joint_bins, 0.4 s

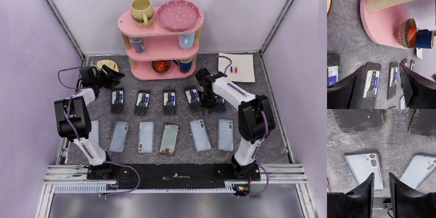R joints 22 104 77 -59 3 20, 283 -177 77, 8 -1 -100, 7 -100 1, 23. L joints 11 106 61 12 36 -43, 472 275 120, 77 -46 -44, 13 -57 81, 55. Camera -166 -2 989, 46 4 -89, 0 -100 -4

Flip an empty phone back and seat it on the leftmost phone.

149 116 109 139 131 141 227 119 117 101 165 148 92 255
